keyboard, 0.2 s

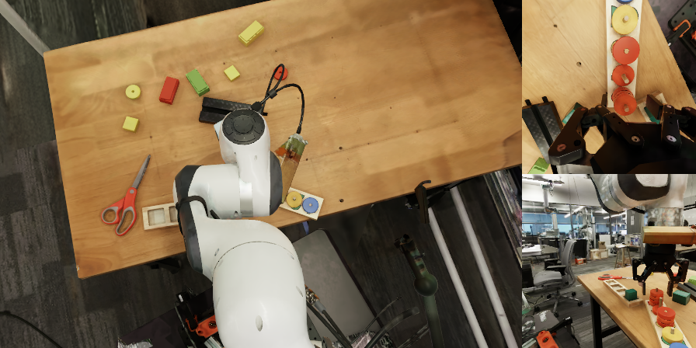R -30 1065 264, 1 100 -2, -35 -2 -94, 61. Camera 1118, 0 97 26, 100 0 0

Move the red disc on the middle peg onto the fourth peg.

> d32 r1 s9 z11
